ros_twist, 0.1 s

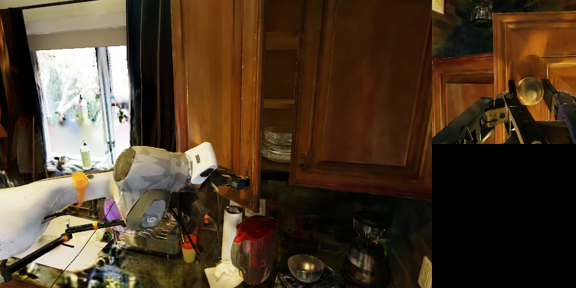R 567 160 600, 91 25 -33, -26 96 0, 31. Camera 237 -407 856, 39 89 -23, 91 -41 0

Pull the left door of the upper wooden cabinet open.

twist: {linear: {x: -0.080, y: -0.004, z: 0.000}, angular: {x: 0.00, y: 0.00, z: -0.21}}
gripper: {position: 0.000}
